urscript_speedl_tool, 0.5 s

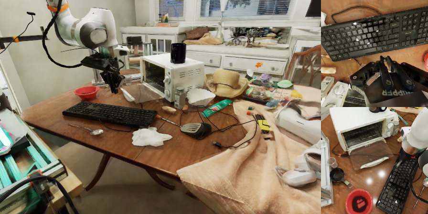R -229 302 773, -3 99 12, -87 -8 49, 17. Camera 417, -1 46 89, 100 3 0

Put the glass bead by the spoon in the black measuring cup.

speedl(in_tool([-0.188, 0.187, 0.033, -0.07, -0.06, -0.06]), a=5)
rq_move(254)
